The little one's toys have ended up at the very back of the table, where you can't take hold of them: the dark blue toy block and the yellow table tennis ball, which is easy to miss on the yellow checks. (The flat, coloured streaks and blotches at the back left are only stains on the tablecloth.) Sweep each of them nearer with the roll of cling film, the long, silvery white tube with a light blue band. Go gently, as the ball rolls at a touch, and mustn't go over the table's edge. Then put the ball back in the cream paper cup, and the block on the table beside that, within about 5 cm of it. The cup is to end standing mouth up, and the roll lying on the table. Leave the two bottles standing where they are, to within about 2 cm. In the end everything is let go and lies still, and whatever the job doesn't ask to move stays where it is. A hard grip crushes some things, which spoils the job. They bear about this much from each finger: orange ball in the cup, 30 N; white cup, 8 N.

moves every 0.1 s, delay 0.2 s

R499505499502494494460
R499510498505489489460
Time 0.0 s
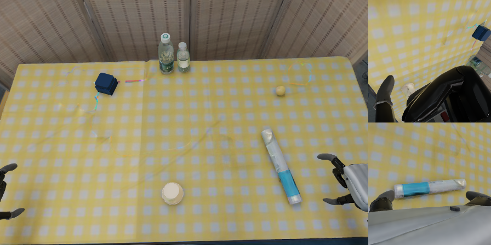C567 R594668279443578525489463592104e614591206 L389664272544576548490451587104e380594196

R498512498506486487477
R498512498505486486500
R498512498505486486500
R498513498506486487500
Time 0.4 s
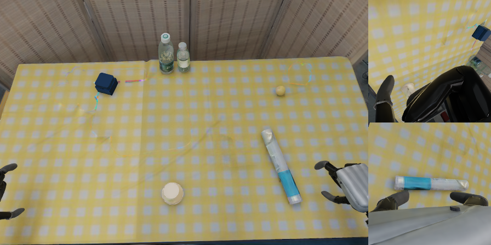C567 R593672278452585522470460587061e614595207 L389664272544576548490451587104e380594196

R498513498506486486500
R498512498506486486500
R498512498505486487500
R498512498505485487500
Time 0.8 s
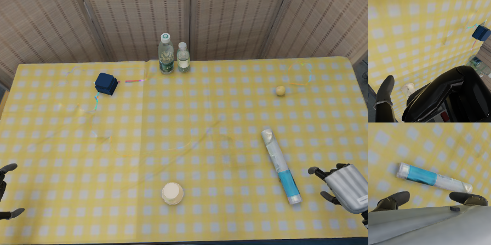C567 R593676278466591521446462575060e613600209 L389664272544576548490451587104e380594196

R497512498506485486500
R497512498506486486500
R497513497505486487500
R498512498505486487500
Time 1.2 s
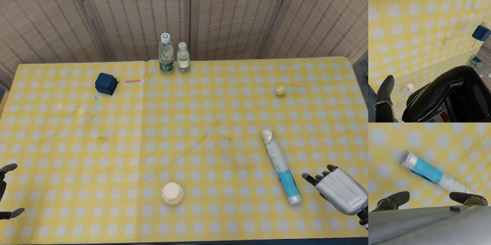C567 R592681277480595523425470559060e612605212 L389664272544576548490451587104e380594196

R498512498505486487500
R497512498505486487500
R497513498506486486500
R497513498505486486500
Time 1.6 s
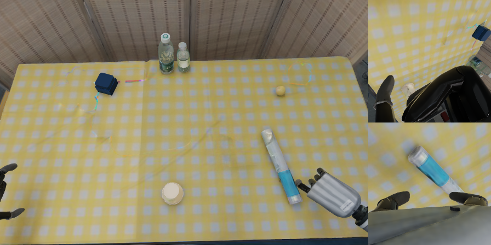C567 R592686276493596527411482541060e610608216 L389664272544576548490451587104e380594196

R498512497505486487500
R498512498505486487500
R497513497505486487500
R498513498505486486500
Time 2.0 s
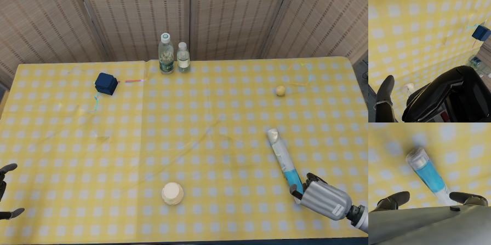C567 R591691275506593535402498521060e609610219 L389664272544576548490451587104e380594196

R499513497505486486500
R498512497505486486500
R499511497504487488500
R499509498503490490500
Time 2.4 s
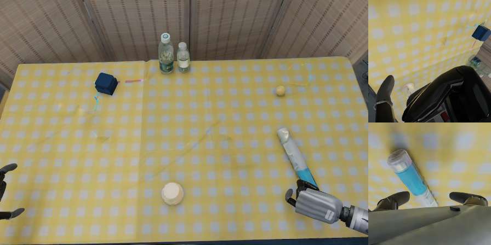C567 R590696275516588545401517502060e607609223 L389664272544576548490451587104e380594196

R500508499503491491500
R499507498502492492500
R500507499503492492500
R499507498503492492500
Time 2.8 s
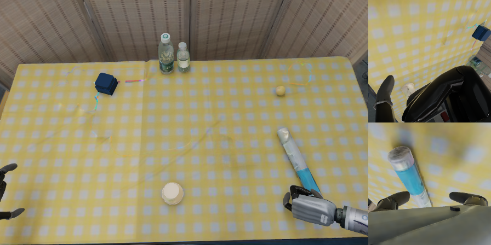C567 R590699274521582553406531489060e606607226 L389664272544576548490451587104e380594196

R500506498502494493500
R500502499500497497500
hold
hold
